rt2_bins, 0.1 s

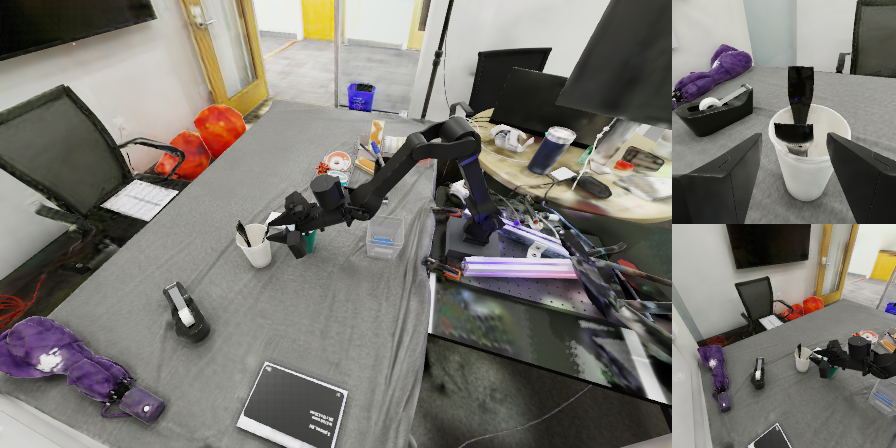R 536 232 149, 88 37 -29, 37 -93 -5, 46. Camera 243 611 667, 20 -64 -74, -95 -30 0

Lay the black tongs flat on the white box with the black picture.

0 131 129 127 128 128 128 120
